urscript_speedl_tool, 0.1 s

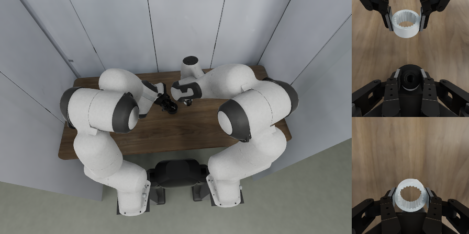R 58 947 616, 1 100 0, 8 0 -100, 47. L -38 977 600, 65 76 6, 9 0 -100, 32. Camera 1039, -1 88 47, 100 2 0

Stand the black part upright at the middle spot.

speedl(in_tool([0.000, 0.000, 0.000, 0.00, 0.00, 0.00]), a=5) # right
rq_move(233) # right
speedl(in_tool([0.000, 0.000, 0.000, 0.00, 0.00, 0.00]), a=5) # left
rq_move(255) # left
